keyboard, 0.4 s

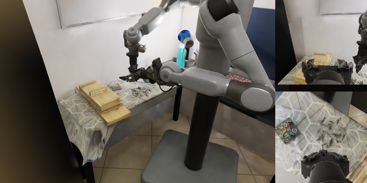R -29 625 1202, -1 100 -1, -30 -1 -95, 1. L -64 471 977, -76 29 58, 60 -3 80, 89. Camera 682, 0 51 86, 100 0 0

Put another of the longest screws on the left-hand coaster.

R> a102 f1 w5 k7 e31 j5 x1
